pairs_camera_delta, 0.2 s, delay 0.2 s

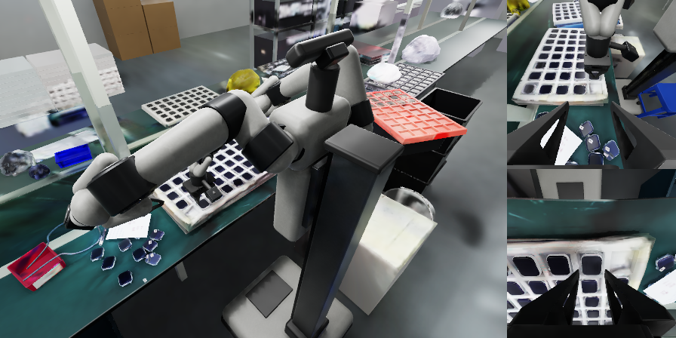R -192 111 973, 0 76 65, -73 44 -52, 41. L -314 90 833, 60 6 79, 68 47 -56, 67. Camera 791, 0 -77 -64

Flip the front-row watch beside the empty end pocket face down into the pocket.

R: position x=+2 y=+16 z=+14 rotation rx=-0.1 ry=+0.1 rz=-0.2 grip=-1 | L: position x=+0 y=+0 z=+0 grip=+2
